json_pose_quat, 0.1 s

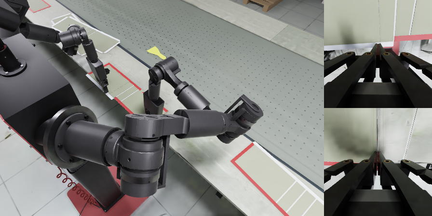R 291 -149 18, 0 9 -100, -1 -100 -9, 2. L 241 179 41, 4 0 -100, -7 -100 0, 0. Camera -74 -587 893, 42 43 -80, 71 -70 0
{"right": {"position": [0.291, -0.149, 0.018], "rotation": [0.047, -0.999, 0.005, 0.000], "gripper": 0.002}, "left": {"position": [0.241, 0.179, 0.041], "rotation": [0.001, -0.999, 0.036, -0.021], "gripper": 0.000}}

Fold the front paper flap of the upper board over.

{"right": {"position": [0.291, -0.153, 0.016], "rotation": [0.042, -0.999, 0.002, 0.000], "gripper": 0.000}, "left": {"position": [0.214, 0.206, 0.031], "rotation": [-0.001, -1.000, 0.008, 0.004]}}
